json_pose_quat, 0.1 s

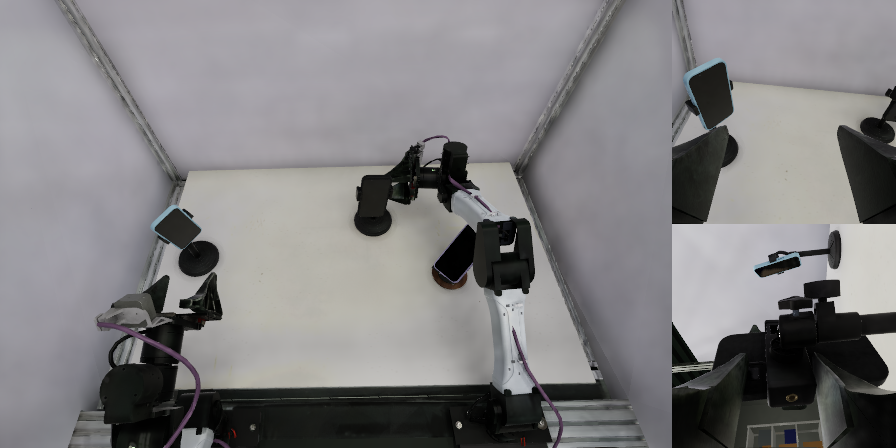R 536 -93 182, 12 99 -5, -9 -4 -99, 53. L 210 305 316, 98 0 19, -3 -99 14, 91. Camera -81 20 904, 57 2 -82, -1 -100 -2
{"right": {"position": [0.536, -0.093, 0.182], "rotation": [0.689, -0.720, 0.076, -0.011], "gripper": 0.053}, "left": {"position": [0.210, 0.305, 0.316], "rotation": [0.055, 0.633, 0.047, 0.771], "gripper": 0.091}}

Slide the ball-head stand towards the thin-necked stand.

{"right": {"position": [0.542, -0.095, 0.176], "rotation": [0.685, -0.723, 0.092, -0.013]}, "left": {"position": [0.210, 0.305, 0.317]}}
